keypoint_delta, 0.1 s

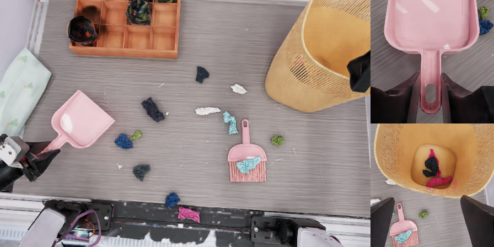R 327 368 164, 11 59 80, 99 0 -14, 87. L -359 639 52, 57 46 68, 76 0 -65, 25. Camera 751, 0 98 18, 100 0 0

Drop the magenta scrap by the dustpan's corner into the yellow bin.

R479512474492514490502506498 L500500500481500516519500484
